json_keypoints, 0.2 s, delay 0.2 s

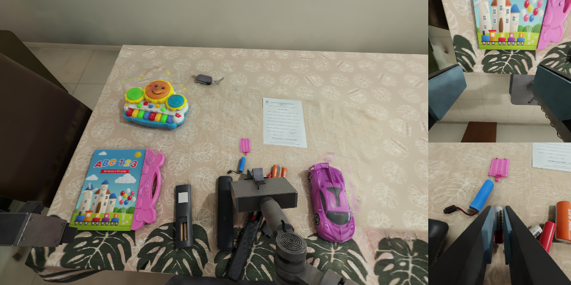R 580 -48 20, 70 8 -71, 11 -99 0, 9. L 392 413 163, 0 2 -100, 1 -100 -2, 82. Camera 374 65 608, 48 1 -88, 2 -100 0
{"right": {"points": [495.2, -56.6, 105.0, 578.2, -33.1, 20.3, 581.3, -61.9, 20.3]}, "left": {"points": [392.4, 410.9, 283.5, 392.7, 362.1, 162.5, 391.8, 464.1, 164.4]}}

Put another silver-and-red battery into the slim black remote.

{"right": {"points": [493.4, -55.0, 125.2, 576.7, -35.9, 40.4, 578.8, -55.8, 40.4]}, "left": {"points": [392.5, 410.8, 283.3, 392.6, 362.2, 162.4, 391.8, 464.1, 164.4]}}
